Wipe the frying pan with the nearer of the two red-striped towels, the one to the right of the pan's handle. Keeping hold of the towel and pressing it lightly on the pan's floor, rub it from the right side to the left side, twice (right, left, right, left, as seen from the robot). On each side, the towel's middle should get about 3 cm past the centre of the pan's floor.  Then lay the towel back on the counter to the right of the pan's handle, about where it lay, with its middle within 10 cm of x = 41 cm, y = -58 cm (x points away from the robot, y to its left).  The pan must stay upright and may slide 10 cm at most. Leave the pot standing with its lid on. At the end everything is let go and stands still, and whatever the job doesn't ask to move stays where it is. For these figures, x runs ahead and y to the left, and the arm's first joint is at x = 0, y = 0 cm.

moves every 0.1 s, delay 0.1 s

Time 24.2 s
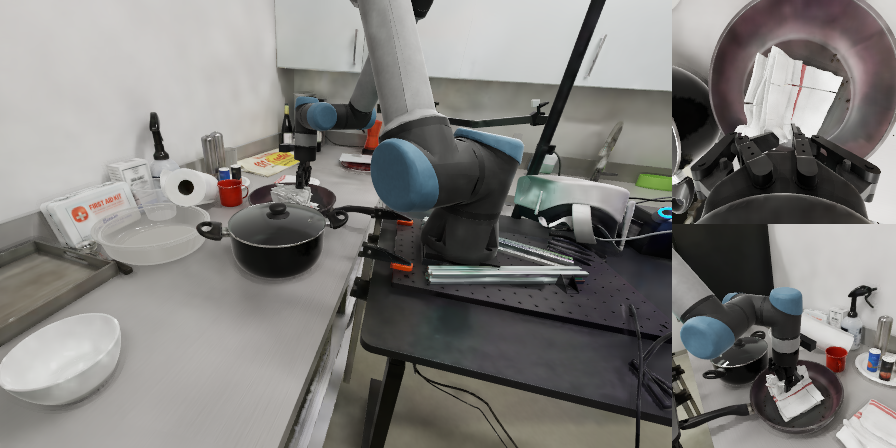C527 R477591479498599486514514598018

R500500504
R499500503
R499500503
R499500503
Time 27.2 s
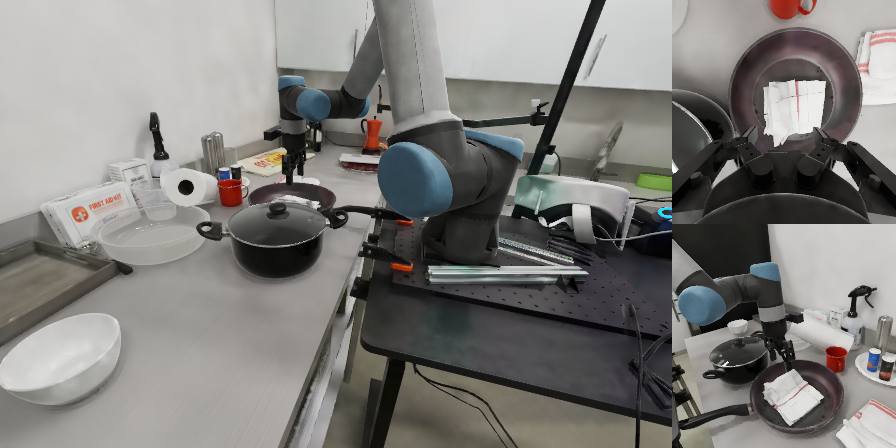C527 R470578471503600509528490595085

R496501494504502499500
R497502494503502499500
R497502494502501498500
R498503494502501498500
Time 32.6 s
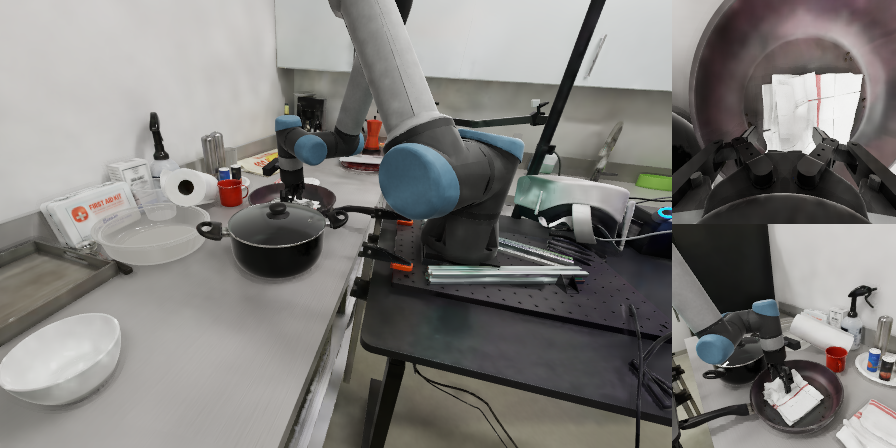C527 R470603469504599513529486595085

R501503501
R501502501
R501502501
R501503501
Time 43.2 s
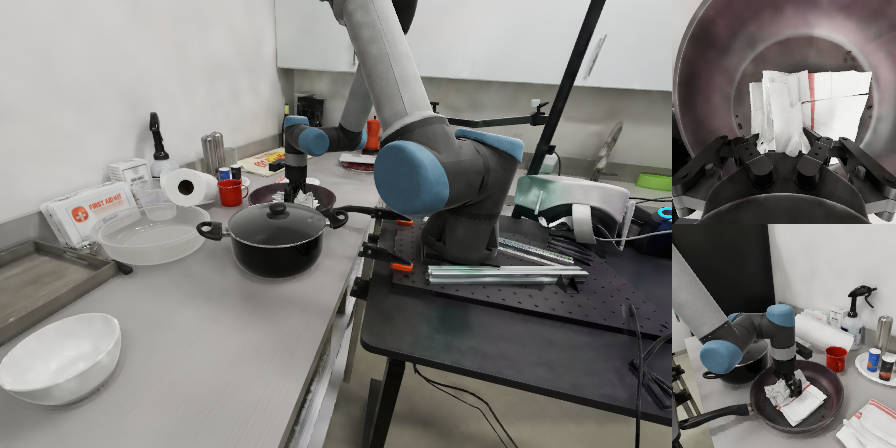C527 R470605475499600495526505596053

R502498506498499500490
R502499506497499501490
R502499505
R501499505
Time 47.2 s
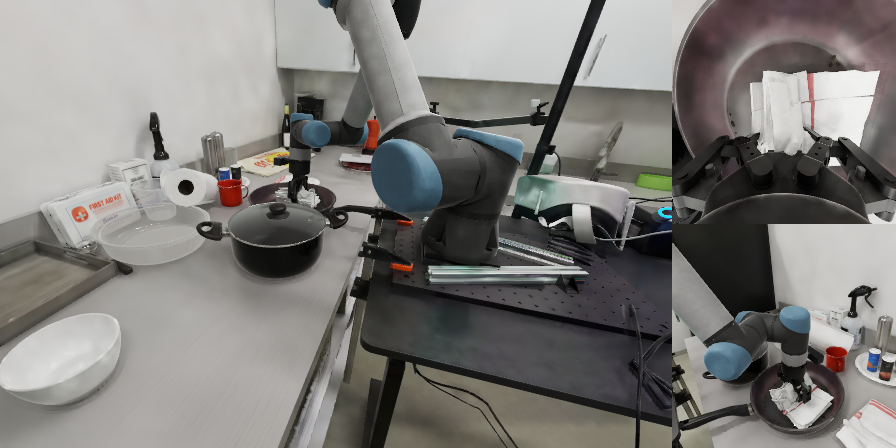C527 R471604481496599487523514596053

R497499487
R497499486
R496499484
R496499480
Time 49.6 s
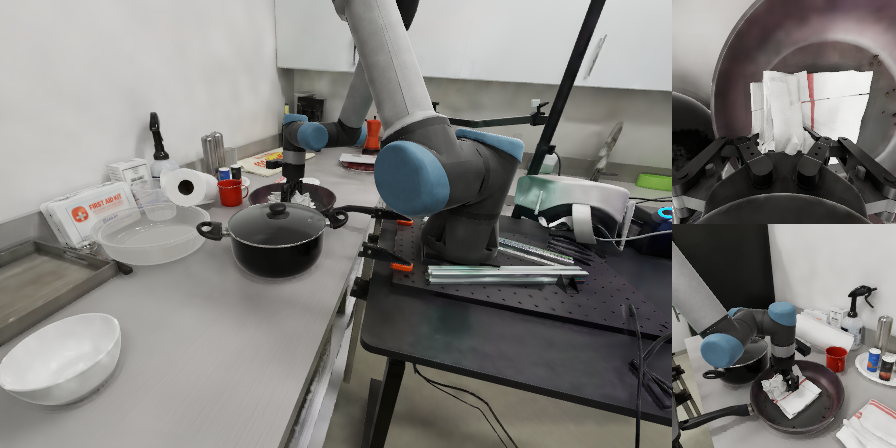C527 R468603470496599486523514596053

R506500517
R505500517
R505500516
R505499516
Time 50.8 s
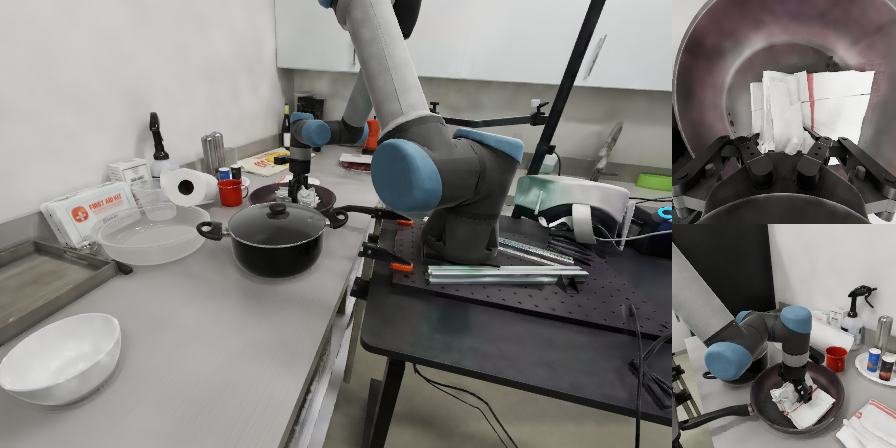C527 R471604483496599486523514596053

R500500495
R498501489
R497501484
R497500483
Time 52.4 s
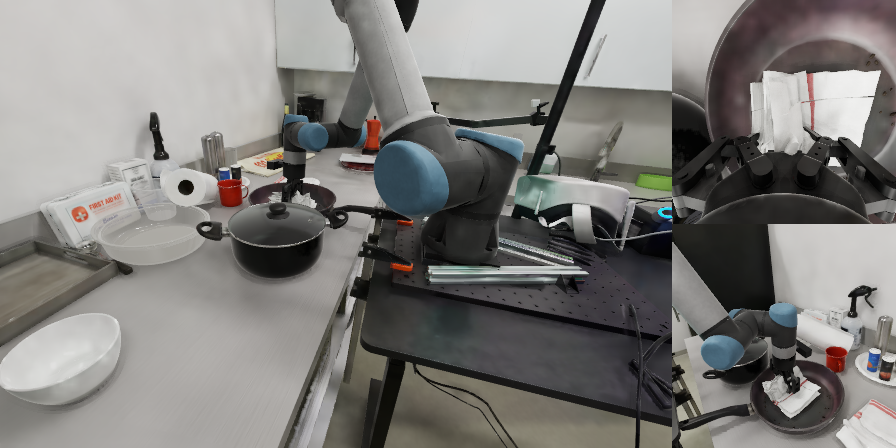C527 R468604469497599487524514596053

R497498491
R497498491
R498498492
R499498492
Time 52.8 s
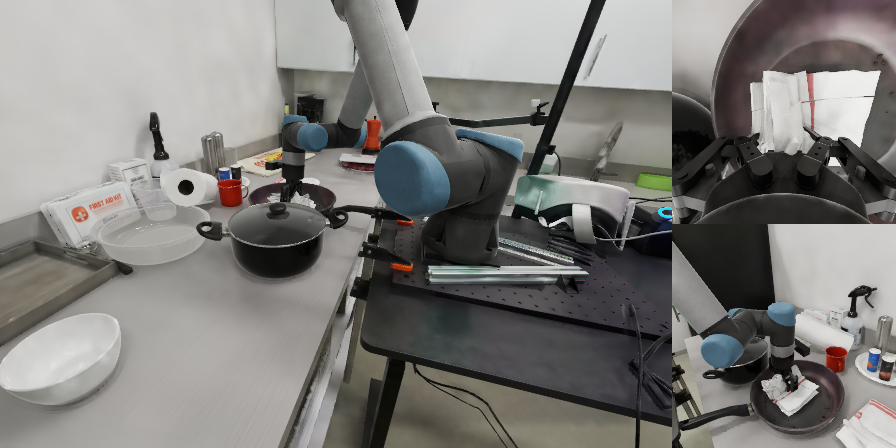C527 R467604467497599486524514596053

R499498493
R498498494
R498498494
R498498494
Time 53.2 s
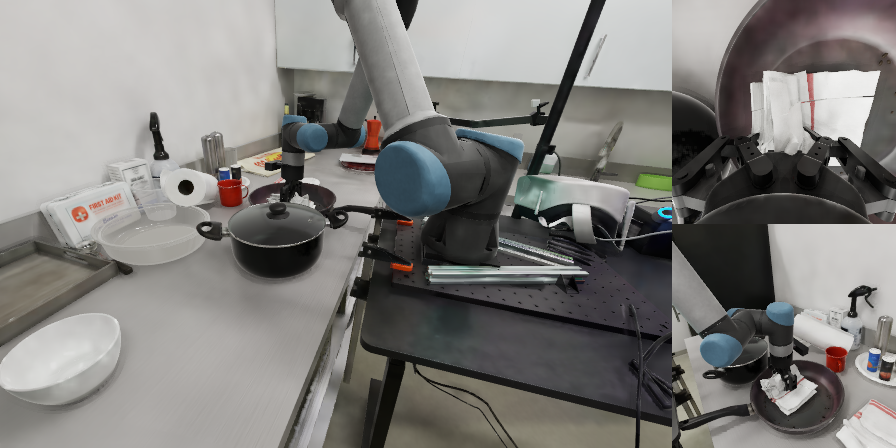C527 R467604466497599486524514596053

R498498494
R498498494
R499498494
R499498495
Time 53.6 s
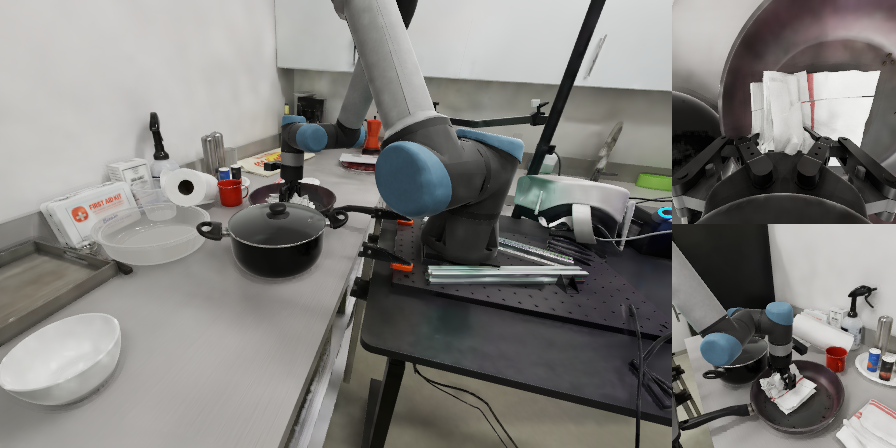C527 R467604464497599486524514596053

R499498495
R498498495
R499498495
R499498495
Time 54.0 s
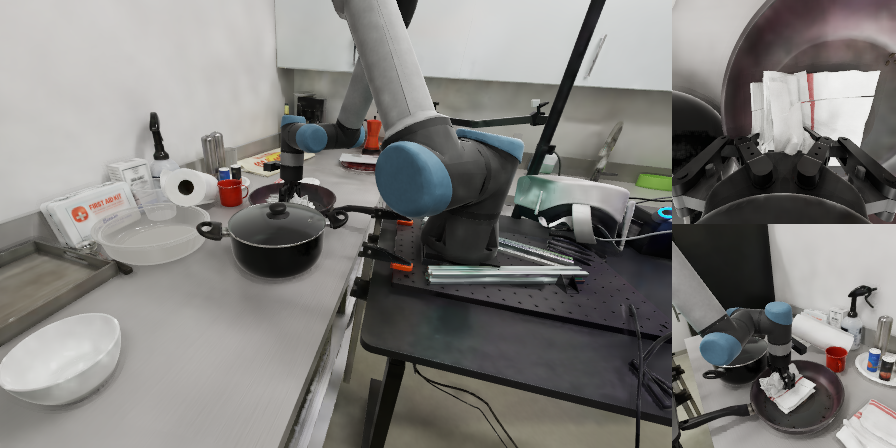C527 R466604464497599486524514596053

R499498495
R498498495
R499498496
R499498497
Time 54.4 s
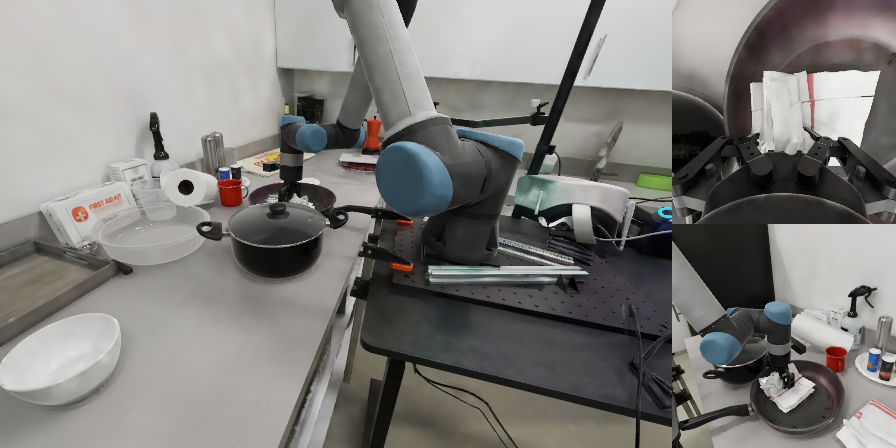C527 R466604463497599486524514596053

R499498497
R499498497
R500498498
hold
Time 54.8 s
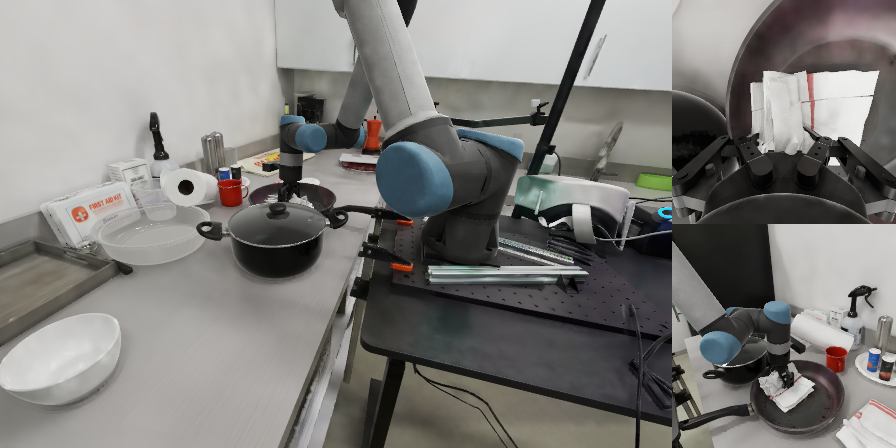C527 R466604462497599486523514596053

R500500500
hold
hold
hold
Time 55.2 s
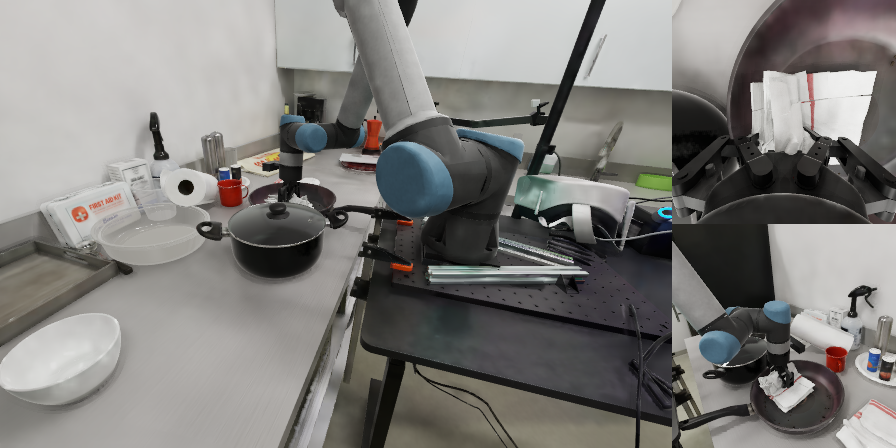C527 R466603462497599486523514596053

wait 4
R500496500
R500492500
R500482500502500499490
R500476500504500499490
R501461501507500498490
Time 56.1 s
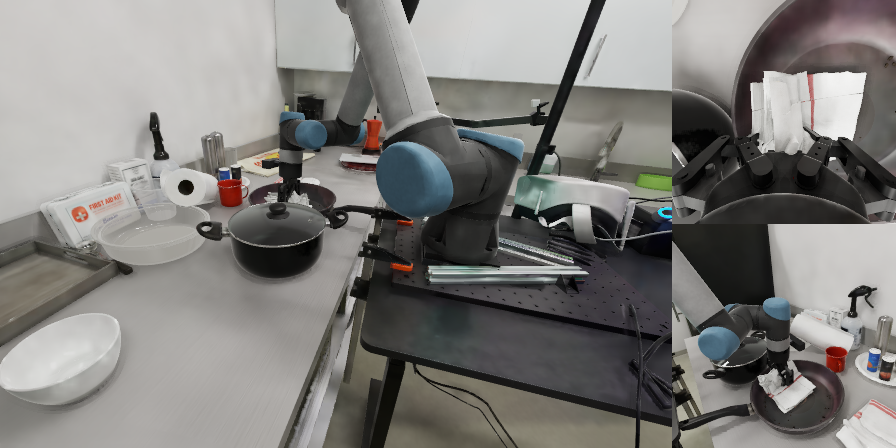C527 R466599462498599488523512597053

R502451503509500498490
R504441507512502497490
R506439511513504497490
R512442520513507497490
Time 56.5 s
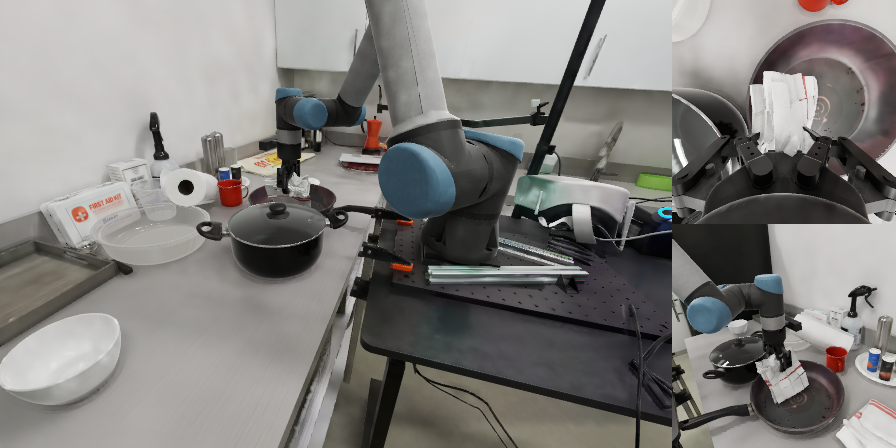C527 R467580464501600502525498597053

R517446528512508497490
R523454539510509497490
R526458545509509497490
R521472537505506498490
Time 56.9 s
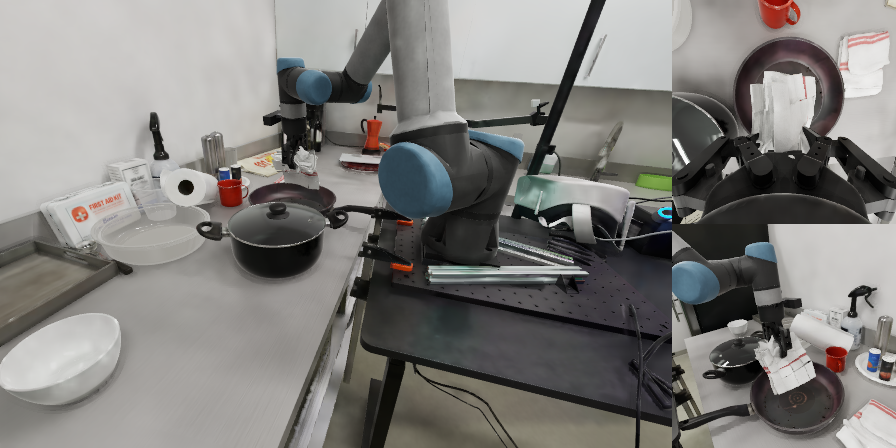C527 R474563476505599514535485593052

R515483525503504499490
R509492516502502499460
R509492516502503500460
R509491516502503500460
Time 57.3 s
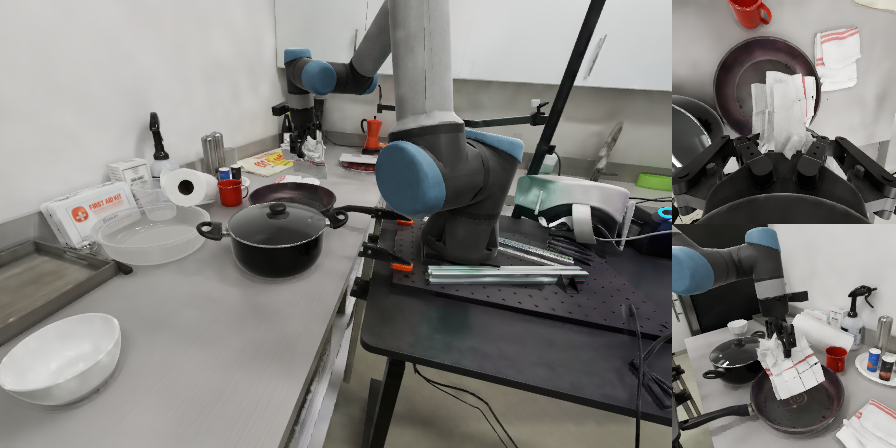C527 R478559483508598517538481591050

R509492516502503500490
R509492516502502499490
R509492516502502499490
R507494512
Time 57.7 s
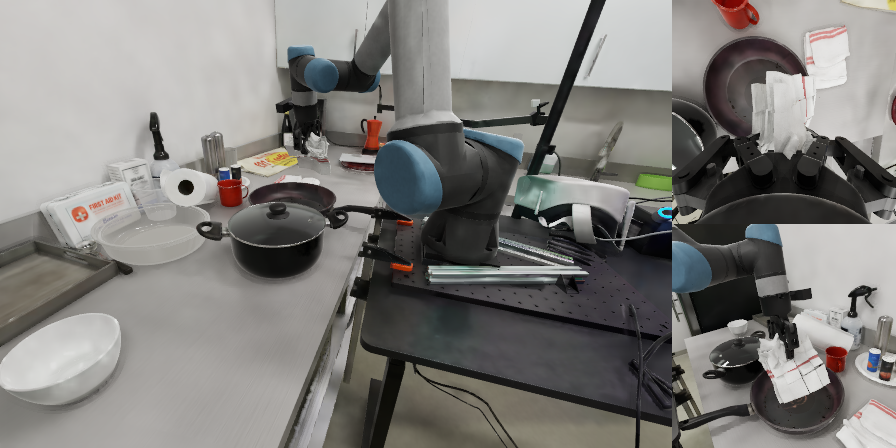C527 R481557488509598518540480589050

R506496511
R506496511500502500490
R507496512
R507497511
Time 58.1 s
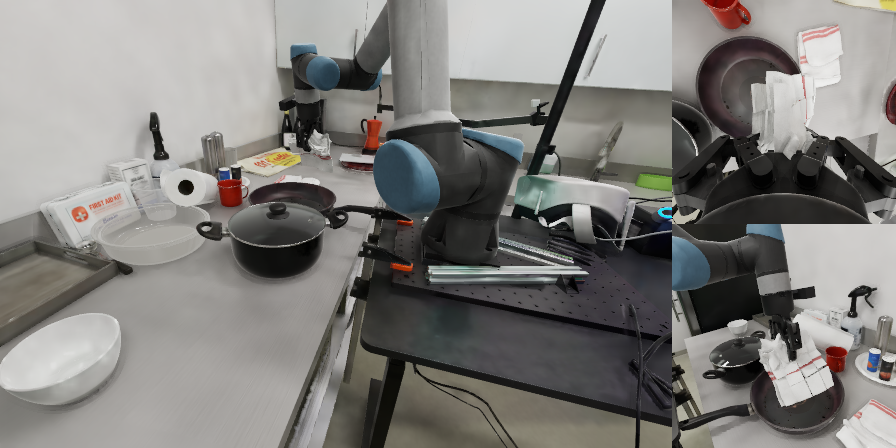C527 R483555491509598519542479589050

R506498510
R506498510501501500490
R505498509
R505498508
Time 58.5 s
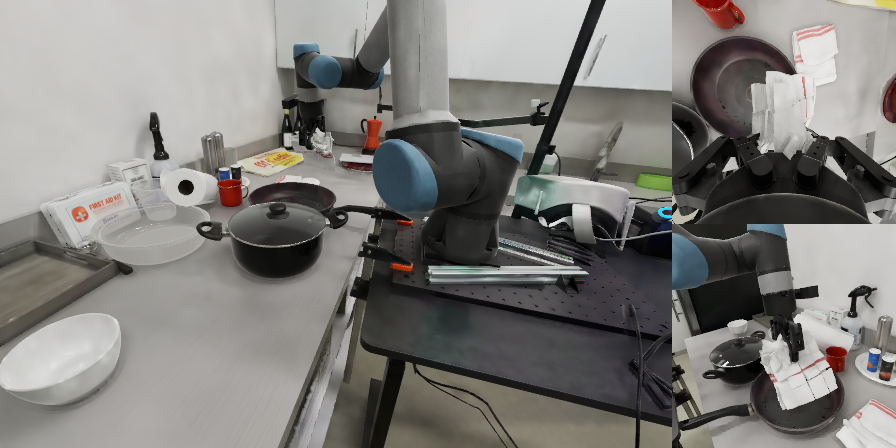C527 R485555494509598519542479588050

R505499507
R504499507
R504499507500501500490
R503499506
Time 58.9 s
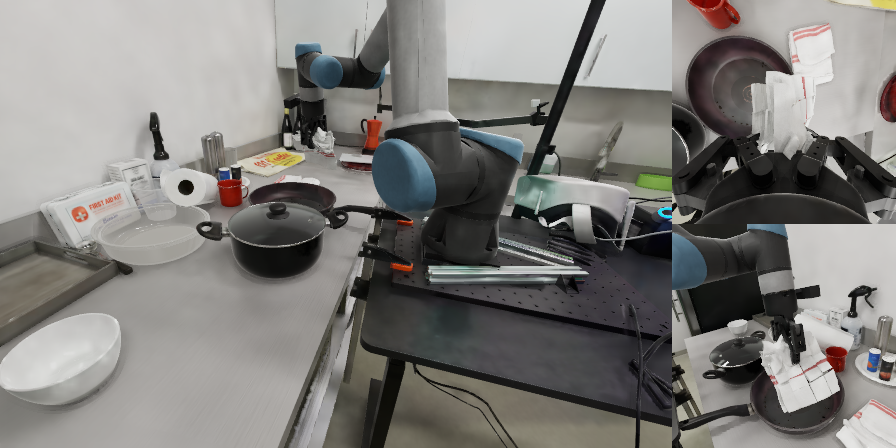C527 R486554496509598519542479588050

R504499505
R503499505
R503499505
R503499505501501499490
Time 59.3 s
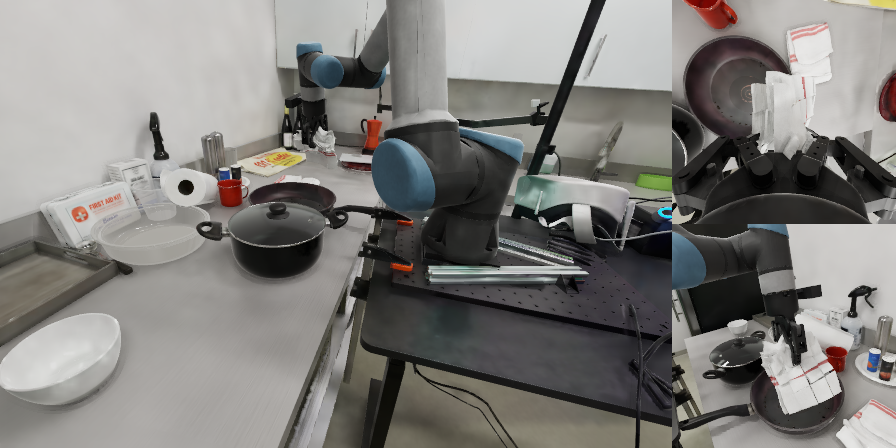C527 R486554497509598519543479588050

R503499505
R503499505
R502499504
R502499504
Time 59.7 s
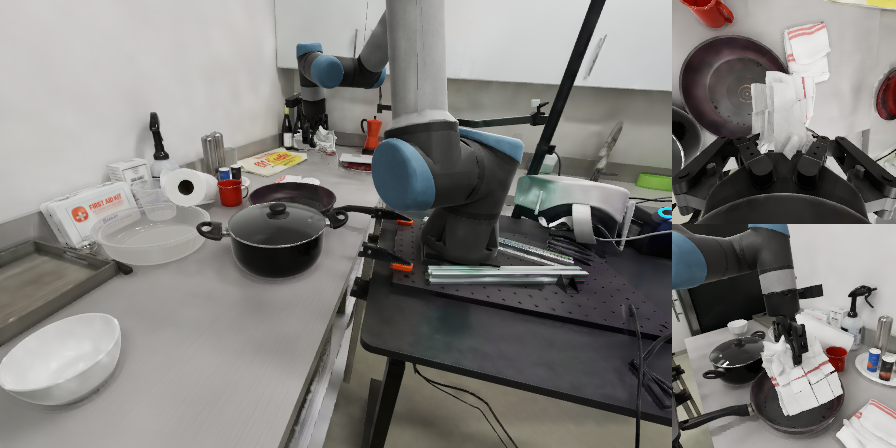C527 R487554498510597520543477587050

R502499504
R503499505
R503499505
R503499505
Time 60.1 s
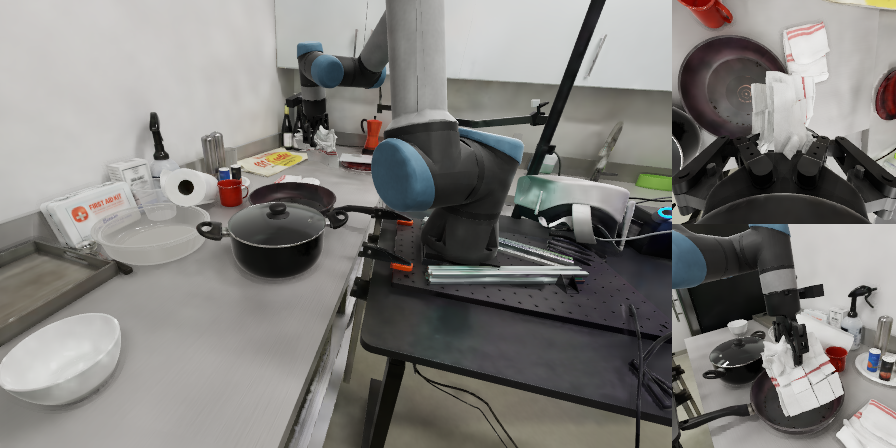C527 R488554499510597520543477587050

R502500504
R502500503
R502500503
R502499502
R501499502
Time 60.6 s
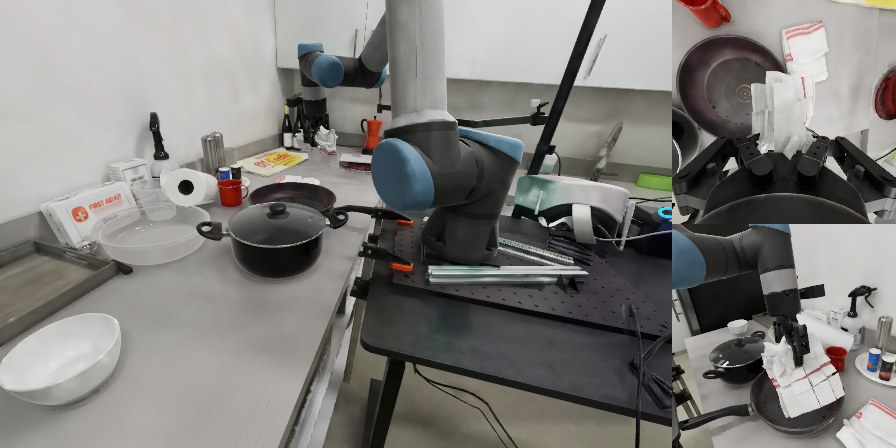C527 R488553499510597520543477587050

hold
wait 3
R507508515501501500490
R526529552502502500490
R555557593504503499490
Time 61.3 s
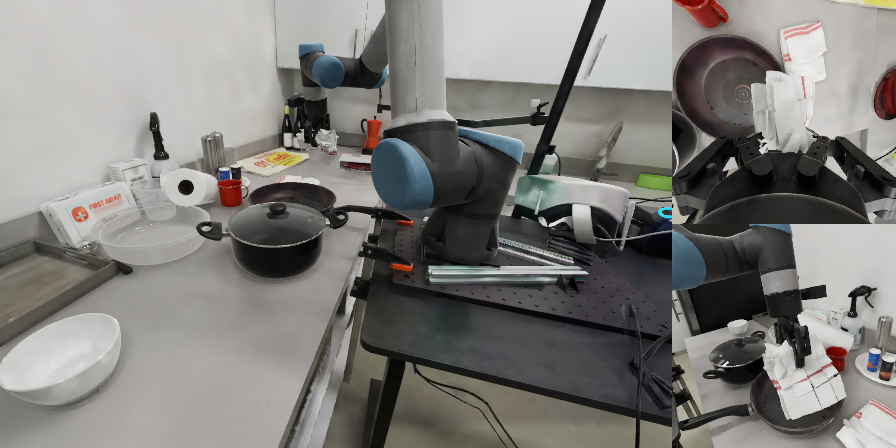C527 R491556505510597521544477587050

R580579613505503497490
R558555573504501497490
R557551557503501497490
R543536537503501498490
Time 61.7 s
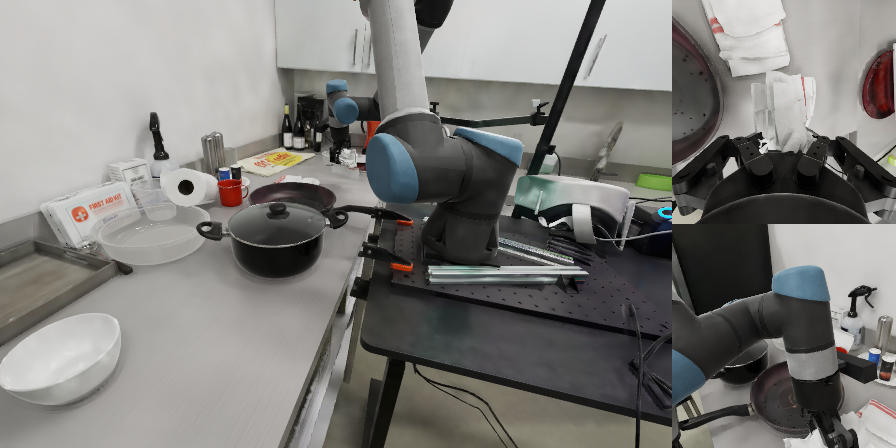C527 R512577535514596526545471584050

R537532531
R510508507
hold
hold
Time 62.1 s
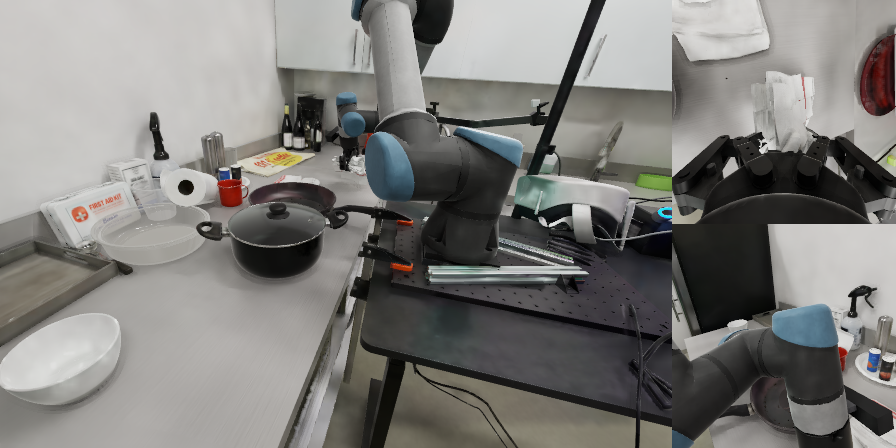C527 R522585543515595527546469583050

hold
R497501495499500501490
R494503490498500501490
R492505486497499502490
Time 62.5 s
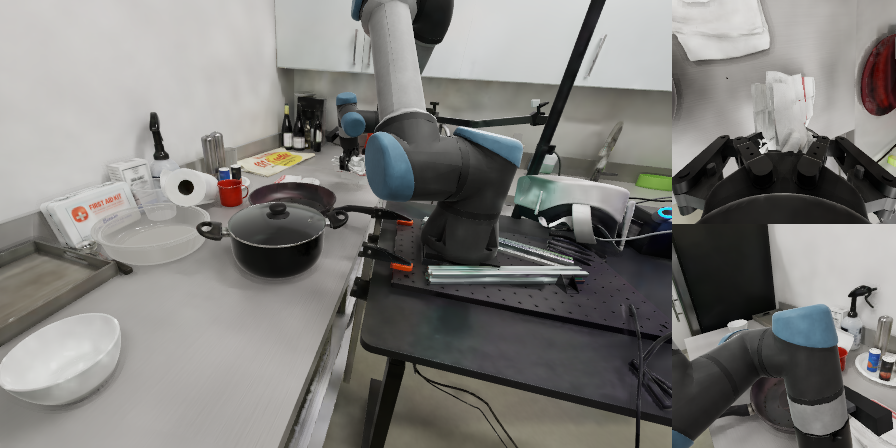C527 R521586542514595526546470583050

R492504486497499501490
R492506487497499502490
R492508488
R492510489498500502490
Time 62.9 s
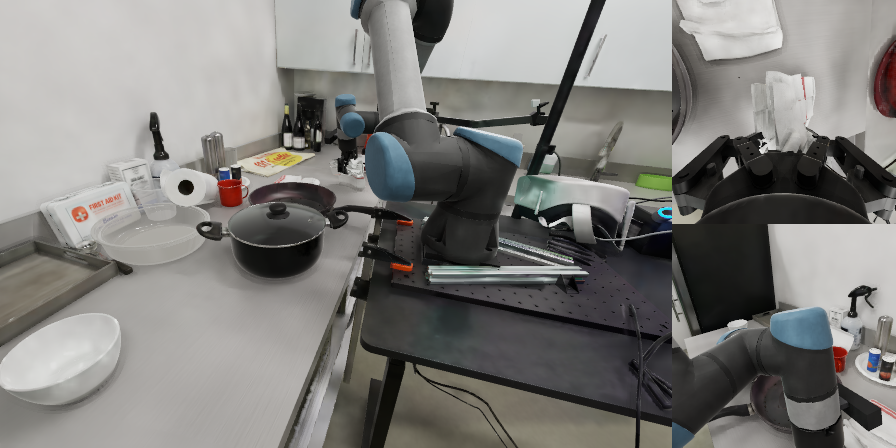C527 R519588538513597523546474585050

R493512488497500501490
R493513488496500502490
R494511490497500501490
R494512490497500502490
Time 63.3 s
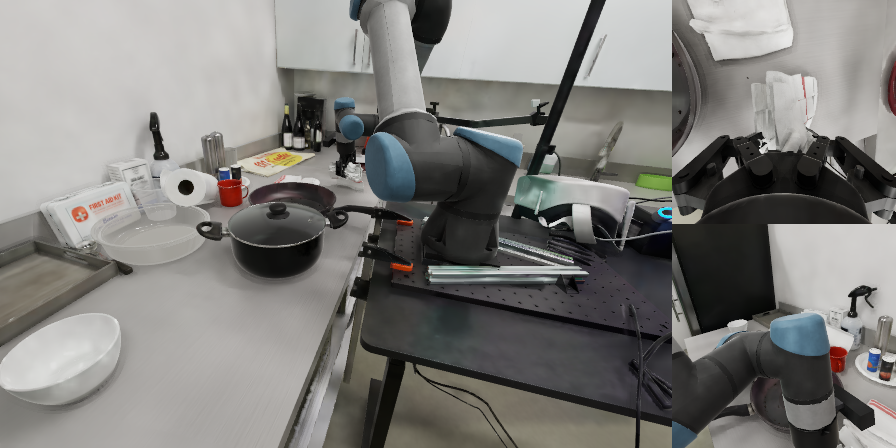C527 R517592534511597520547477585050

R495513490497500501490
R494514489496500502490
R495513490497500501490
R495512491497500502490
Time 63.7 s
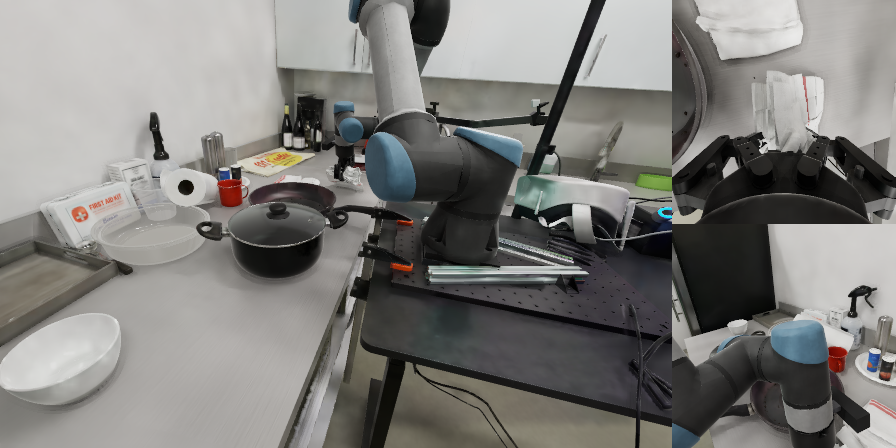C527 R515595532509598517547481586050

R496512492497500501490
R496511493497500502490
R497508494
R497507495498500501490
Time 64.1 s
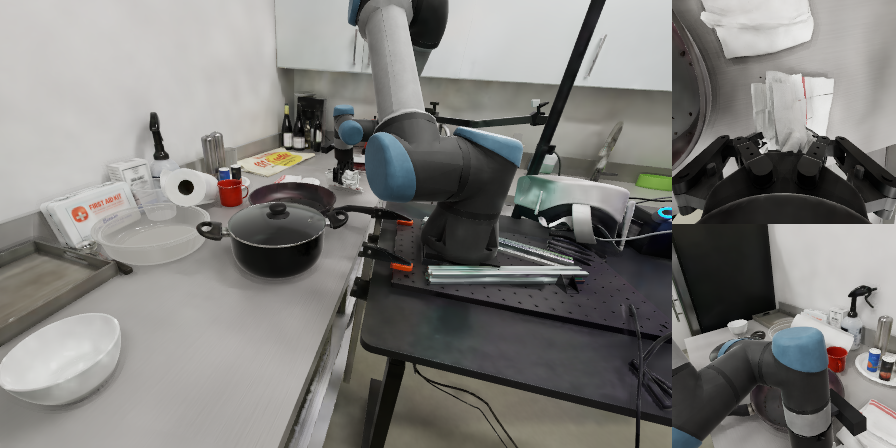C527 R514598530507599514548484586050

R498507495
R498508495498500501490
R497507496
R497507496498499501490
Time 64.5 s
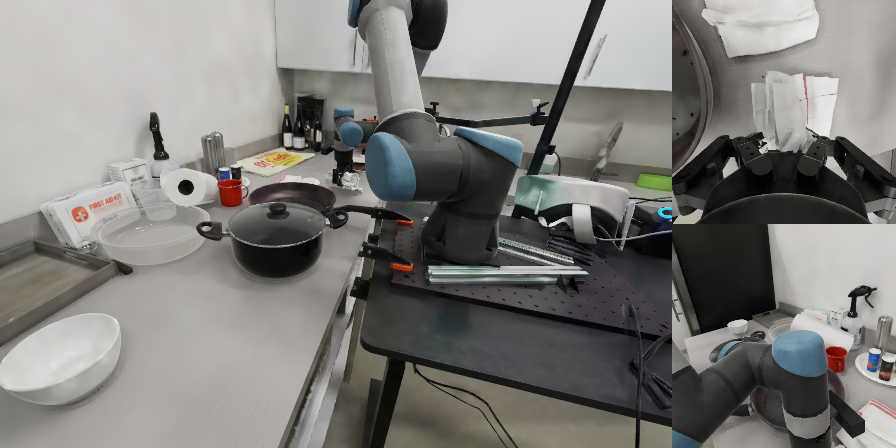C527 R514600529507599513548486587050

R498507496
R498507496498500501490
R498506497
R498506497
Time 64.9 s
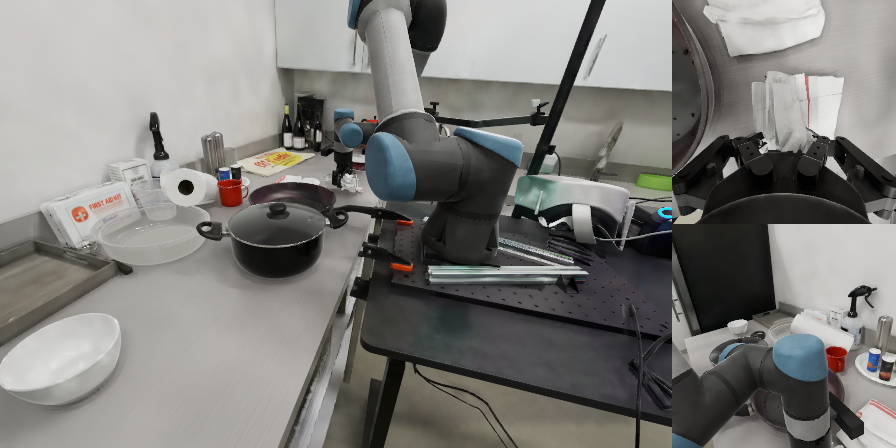C527 R513601528506599511548487587050

R499505497498500500490
R499506496
R499506496
R498507496
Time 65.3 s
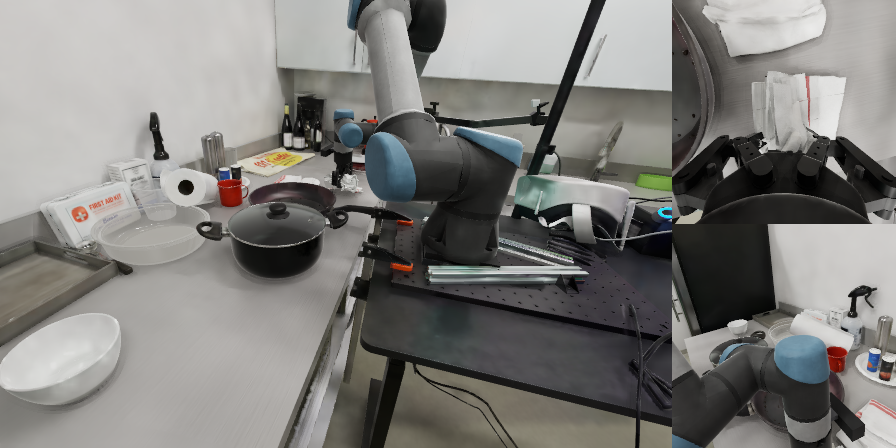C527 R513602528506599511548488587050

R498507495498500501490
R498507495
R498507495
R499508495
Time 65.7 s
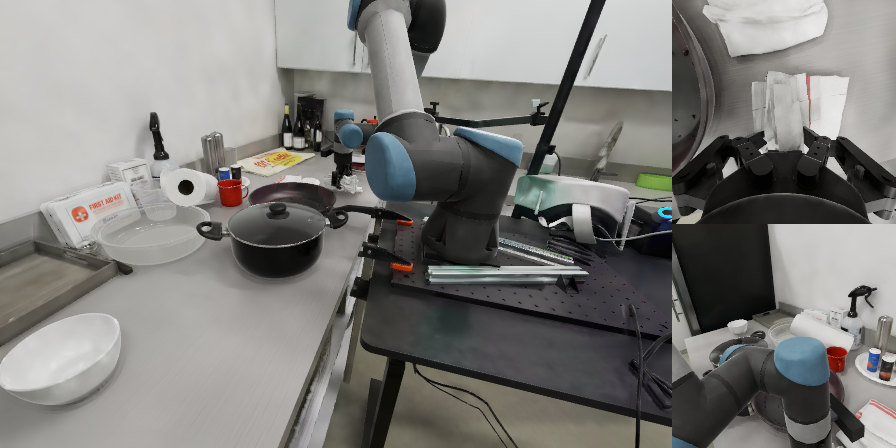C527 R513603528505599510548489587050

R499508495497499501490
R498508495497499501490
R498508495497500501490
R499507495
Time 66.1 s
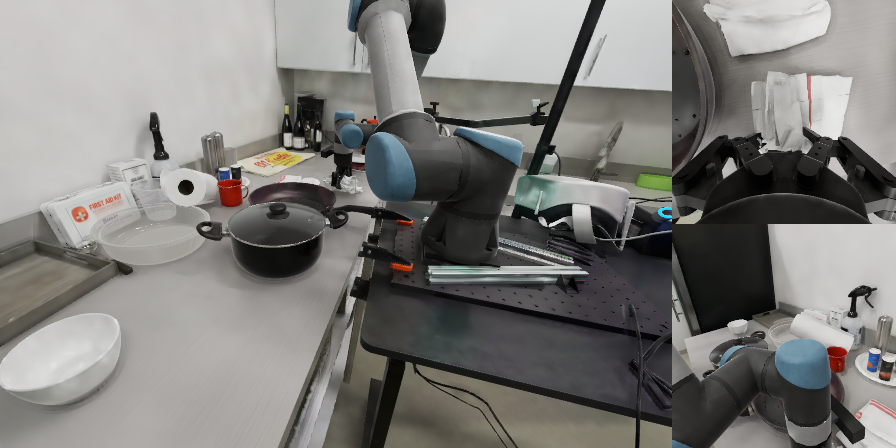C527 R513603528504600509548490587051

R499506495
R499506495
R499506495
R500505495
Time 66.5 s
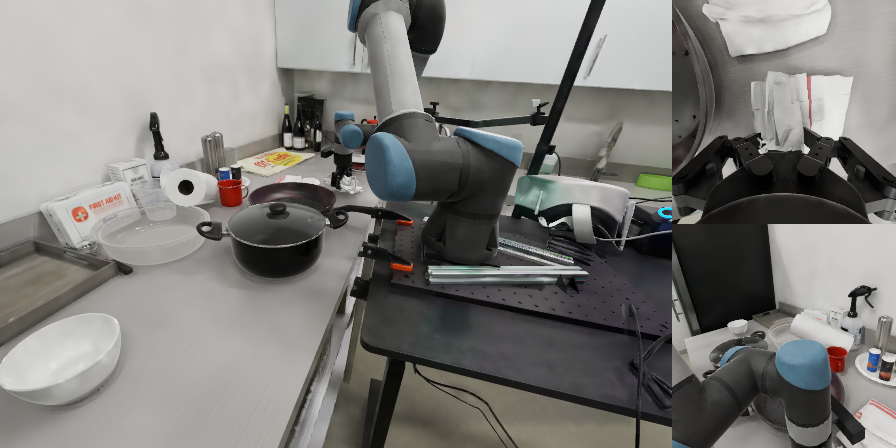C527 R513604528504600509548490587051

R500505495
R499505495
R499505495
R500505495499500500534
R500505495499499500534
R499505495499499500534
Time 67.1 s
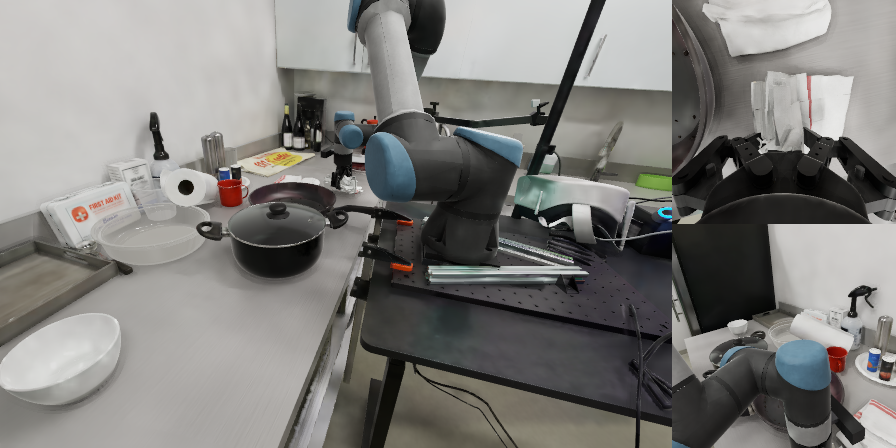C527 R513604528504600509548490587057

R499505496498500500528
R500504496498500500516
R500502498
hold
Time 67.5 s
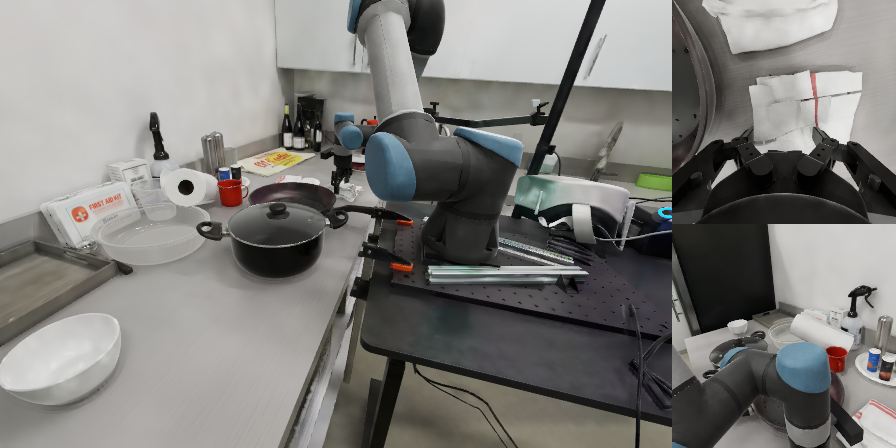C527 R513605527504600507547492588085

hold
hold
hold
hold
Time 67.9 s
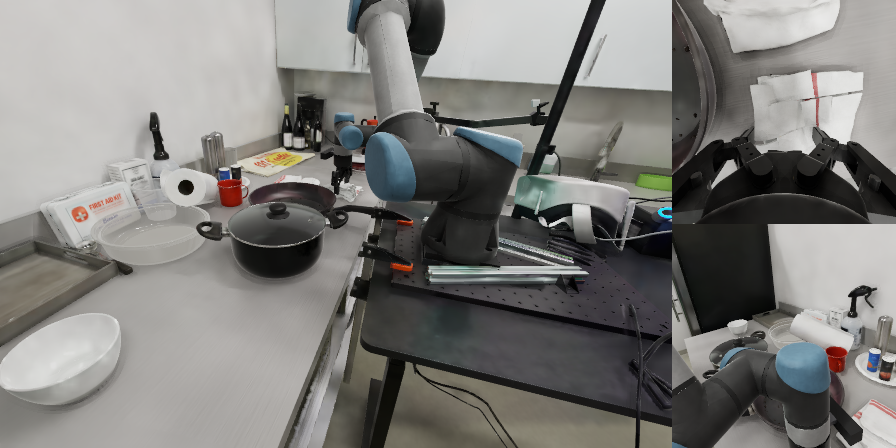C527 R513605527504600507547492588085

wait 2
R499494499
R498488497
R497472495
R496461495
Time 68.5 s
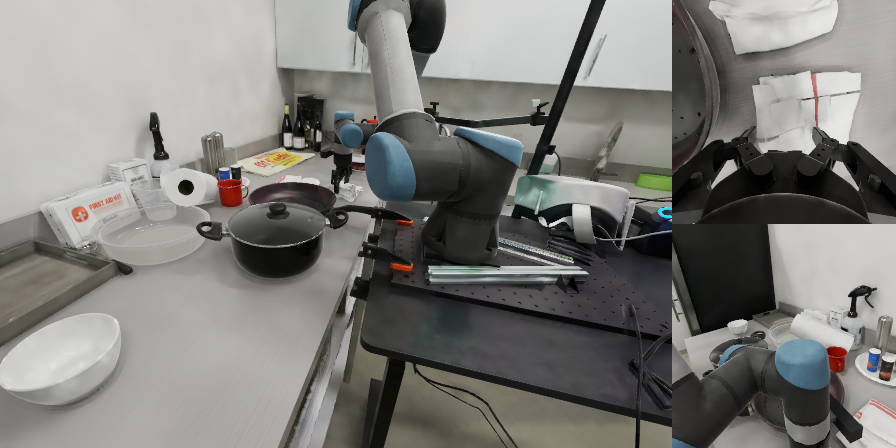C527 R512602526504600507548492588085

R497445495498500502500
R497438496494500503500
R499431499493500503500
R501430504495500503500
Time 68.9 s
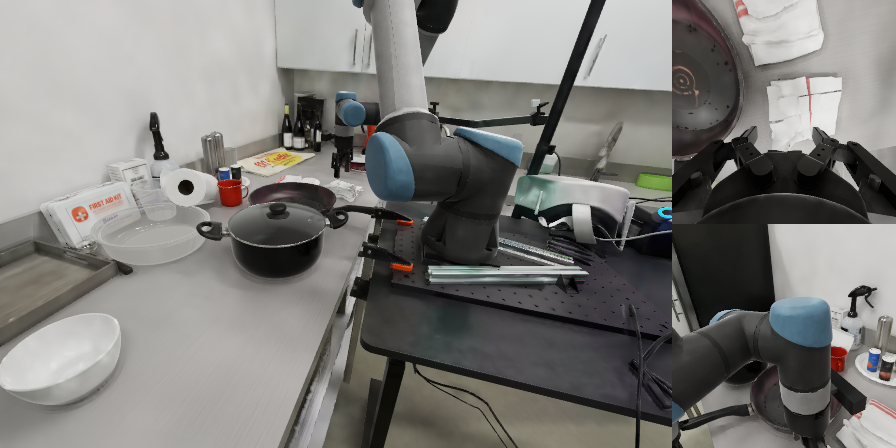C527 R511581524501600500548499588085

R502454504
R501478503
R500497501
R500498501
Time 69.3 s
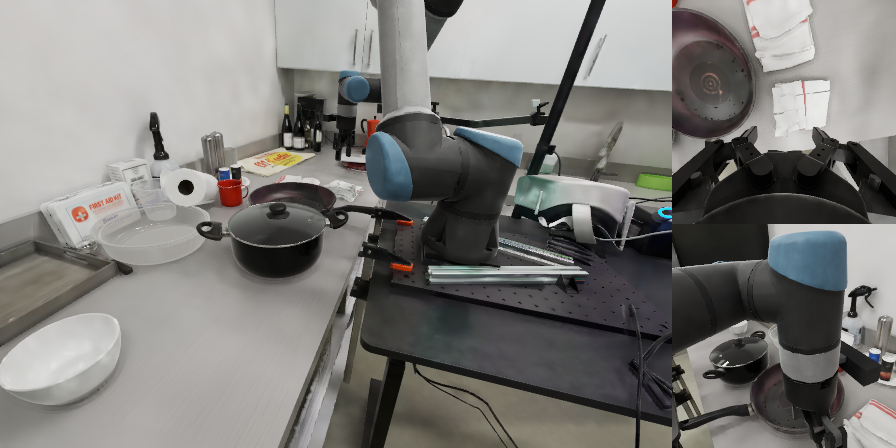C527 R512570525500600499548501588085

R500498501
R500498501
hold
hold
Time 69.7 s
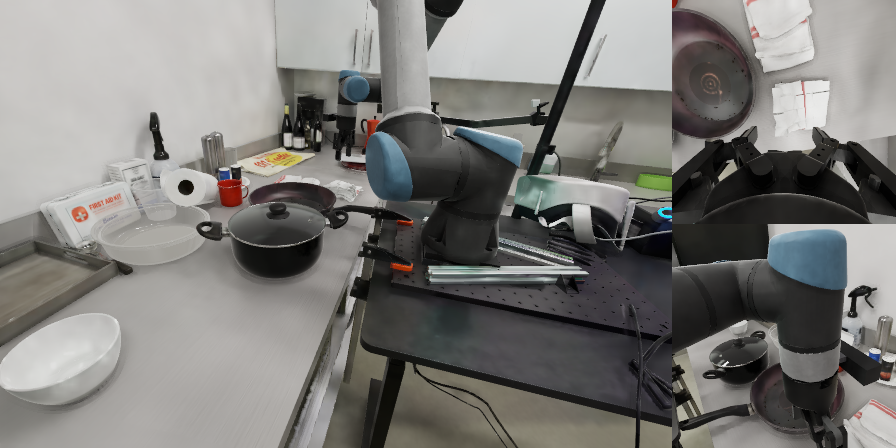C527 R512570525500600499548501588085

hold
hold
hold
hold
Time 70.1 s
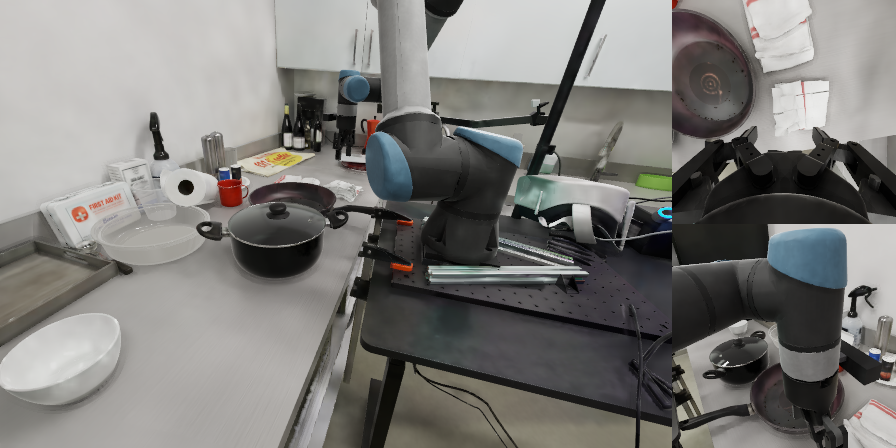C527 R512570525500600499548501588085

hold
hold
hold
hold
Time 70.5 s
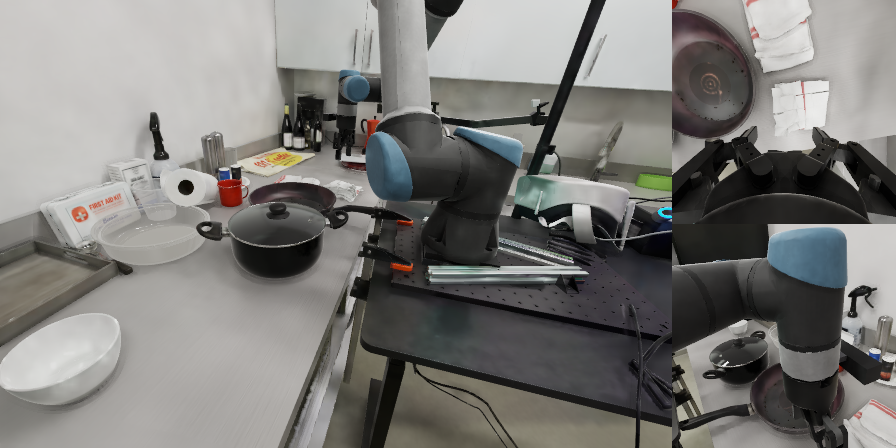C527 R512570525500600499548501588085

done
